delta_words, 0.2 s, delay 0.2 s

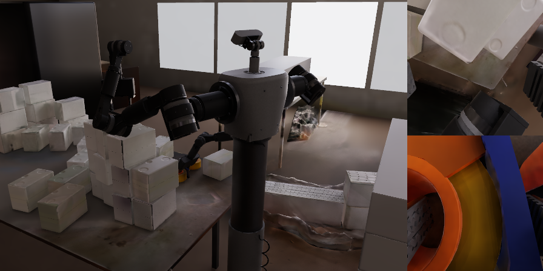R -139 1019 2120, -40 84 36, 66 -1 75, 65. L -388 460 1631, 6 100 -3, 100 -6 -5, 80. Camera 1064, 0 34 94, 100 0 0

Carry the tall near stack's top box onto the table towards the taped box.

R right 1 up 15 near 3 tipaway 0 close 1 L right 0 tipaway 0
